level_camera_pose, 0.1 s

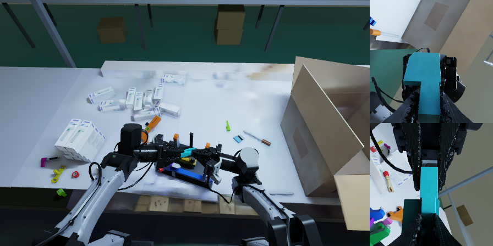R 30 609 344, -96 -3 29, 17 -86 47, 11. L -20 596 336, 94 28 17, 17 -86 49, 21. Camera 872, -1 78 62, 100 1 0
R508652336404497529517414547011 L495649334594528517517414549021

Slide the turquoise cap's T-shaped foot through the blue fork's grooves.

R508652336404497529517414547000 L495649334594528517517414548000
